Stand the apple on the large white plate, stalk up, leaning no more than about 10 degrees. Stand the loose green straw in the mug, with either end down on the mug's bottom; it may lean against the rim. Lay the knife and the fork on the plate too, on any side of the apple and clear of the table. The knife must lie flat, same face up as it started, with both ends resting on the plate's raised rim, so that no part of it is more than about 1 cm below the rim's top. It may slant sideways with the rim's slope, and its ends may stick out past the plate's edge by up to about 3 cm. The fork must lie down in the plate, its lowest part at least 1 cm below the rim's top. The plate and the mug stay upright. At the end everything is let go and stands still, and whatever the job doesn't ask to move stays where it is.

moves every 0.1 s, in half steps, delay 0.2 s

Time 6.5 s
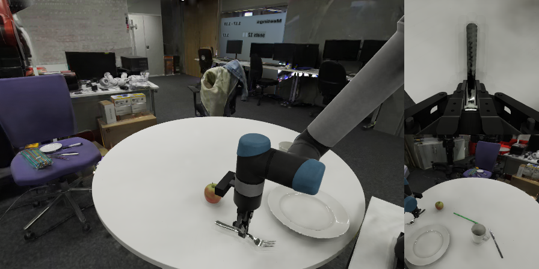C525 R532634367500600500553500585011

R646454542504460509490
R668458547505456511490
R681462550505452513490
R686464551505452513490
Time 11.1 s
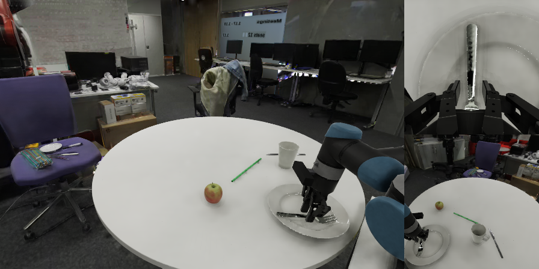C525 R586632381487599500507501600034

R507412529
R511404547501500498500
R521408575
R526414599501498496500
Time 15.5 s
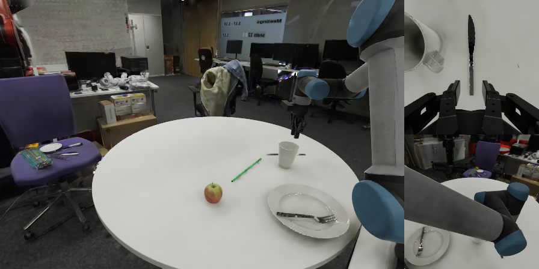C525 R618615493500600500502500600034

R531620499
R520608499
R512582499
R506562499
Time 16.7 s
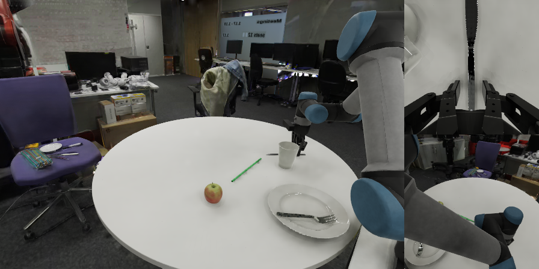C525 R623639493500600500502500600034

hold
R500500500500500500466
R500500500500500500466
R500500500500500500466
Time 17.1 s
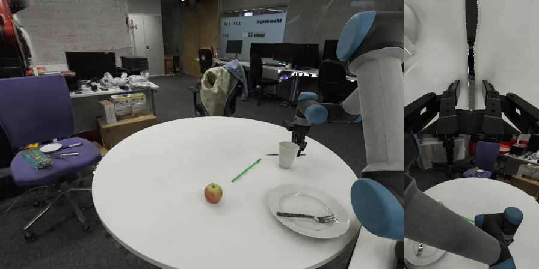C525 R623639493500600500502500600034

hold
R500500500500500500481
R500498500500500500489
R500498500500500500489
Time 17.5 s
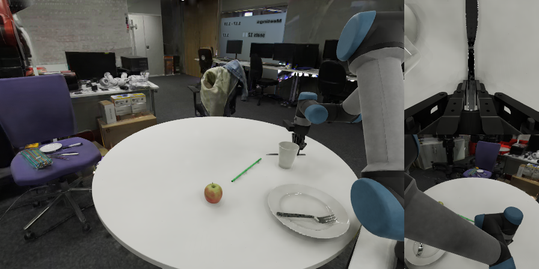C525 R623639493500600500502500600011

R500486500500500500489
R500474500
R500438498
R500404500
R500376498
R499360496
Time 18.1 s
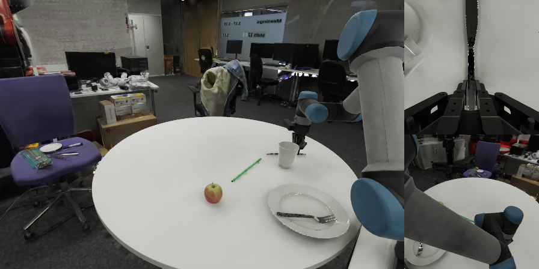C525 R623637493500600499502501600011

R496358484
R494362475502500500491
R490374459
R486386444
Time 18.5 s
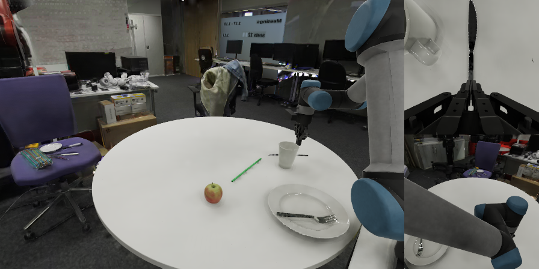C525 R623625492500600499502501600002

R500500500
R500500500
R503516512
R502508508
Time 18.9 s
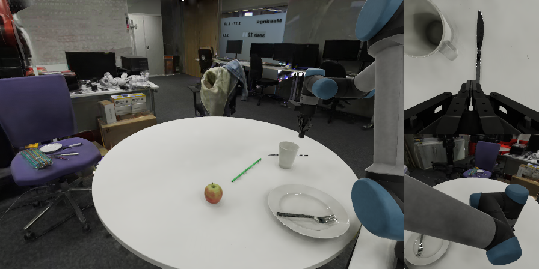C525 R622612487500600499502501600001

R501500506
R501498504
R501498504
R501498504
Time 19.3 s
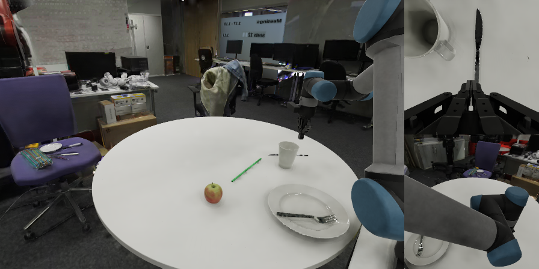C525 R623614488500600499502501600001

R501498504
R499508506500500500533
R500520508500502500533
R499552513498504500533
R500582518500504500533
R500606518500504500519
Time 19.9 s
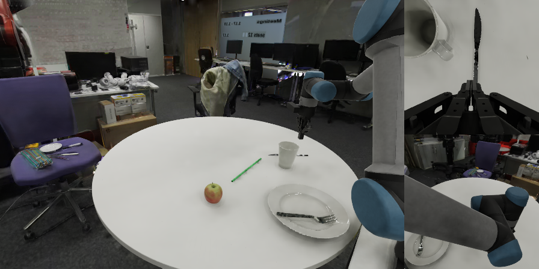C525 R623615489500600499502501600008

R500622518500504500500
R499612513
R498600507
R498578500
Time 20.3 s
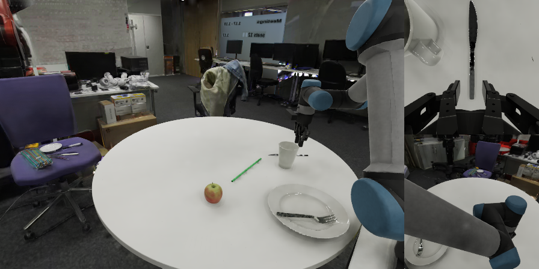C525 R623626491500600499504501600034

R497560497
R497542495
R497530495
R497520495
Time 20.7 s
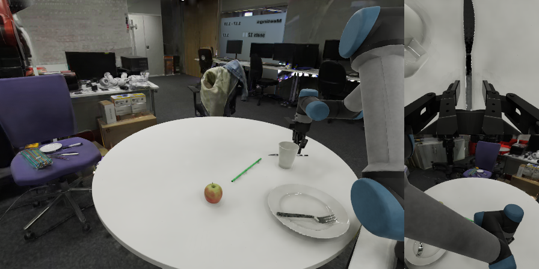C525 R623636492500600500504500600034

R497514495
R497510495
R497506495
R497504495
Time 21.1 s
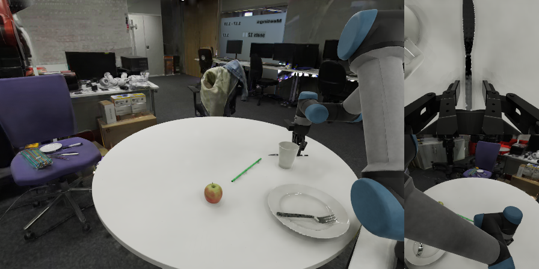C525 R623638492500600500504500600034

R497502497
hold
hold
hold
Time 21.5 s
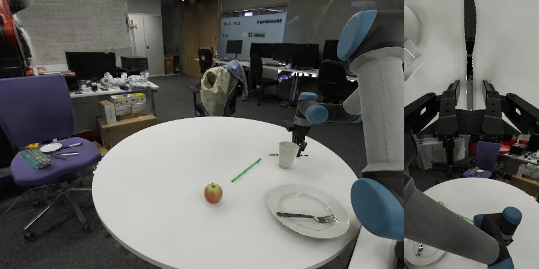C525 R623639492500600499505501600034

hold
R500500500500500502466
R500500500500500502466
R500500500500500500466
hold
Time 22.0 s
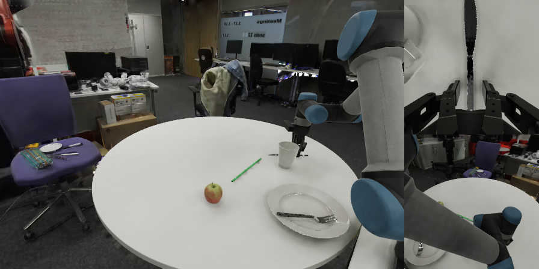C525 R623639492500600499505501600034

R502500501500500500481
R502500501500500500490
R502500501500500500490
R502486501500500500490
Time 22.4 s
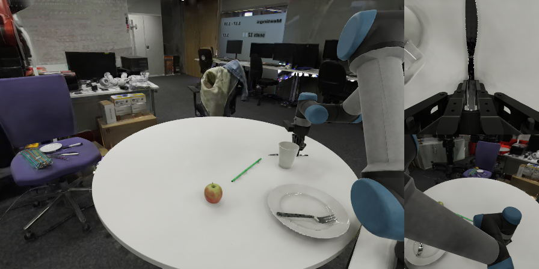C525 R622639492500600499504501600010

R502472501
R502458501
R500444502
R501452504
R501462504
R501472504
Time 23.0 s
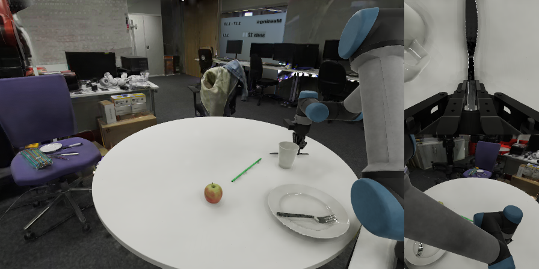C525 R623636491500600498504502600010

R501480504
R501484506
R501488506
R501492504
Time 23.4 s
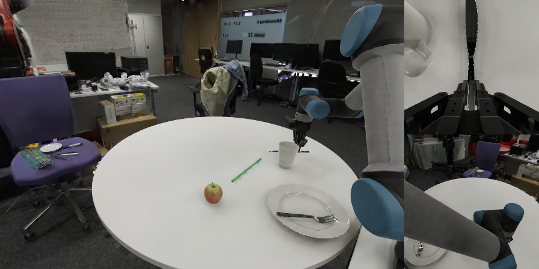C525 R623633491500600498504502600010

R500496502
hold
hold
hold
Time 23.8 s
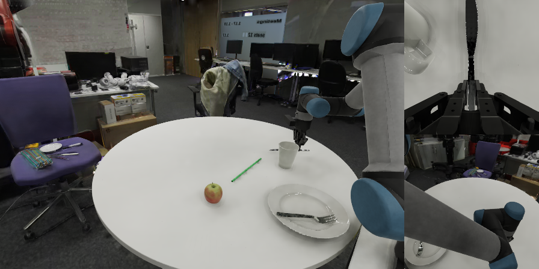C525 R623632492500600499504501600010

hold
R500490500
R500478500
R500442498
R500412498
R498392490
R494382483
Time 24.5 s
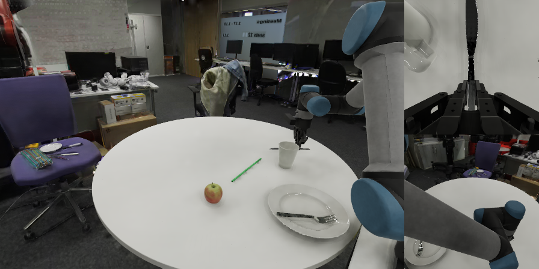C525 R623630492500600499504501600010

R490386467
R486394452
R479410431
R475426414
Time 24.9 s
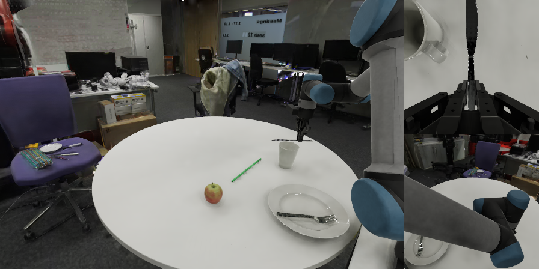C525 R623616490500600499504501600010

R469444390
R463460373
R456478348500502500490
R452492329
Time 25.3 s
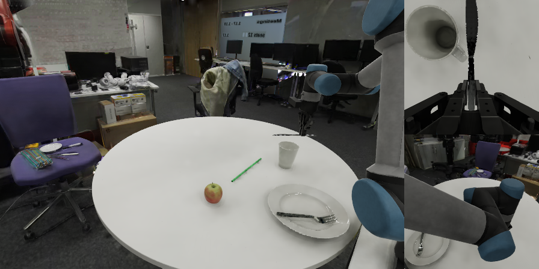C525 R620606481500600499504501600010

R447502311
R444508297
R442512290
R441514286
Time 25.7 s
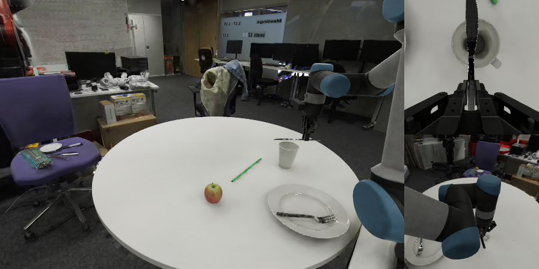C525 R615604461500600500505500600010

R444520296500502500490
R446524307
R453538326
R457548344
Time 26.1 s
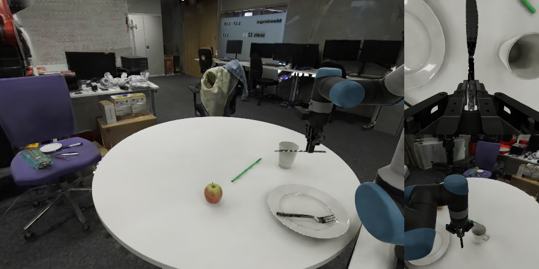C525 R608605437500600500506500600010

R464562369
R469574390
R478588417
R483598438
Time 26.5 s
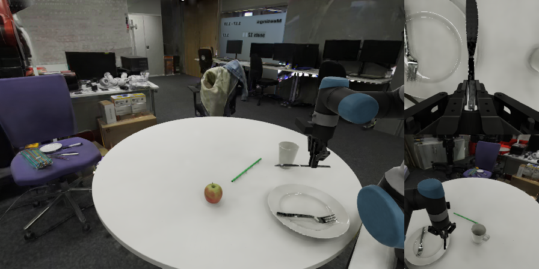C525 R603610418500600500506500600010

R490600457
R493598473
R496582483
R497566488
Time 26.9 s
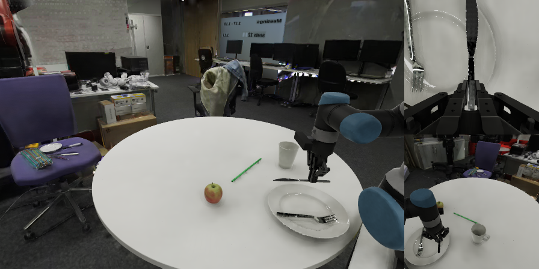C525 R601620410500600501506499600010

R498550490
R498536490
R498526492
R498518492
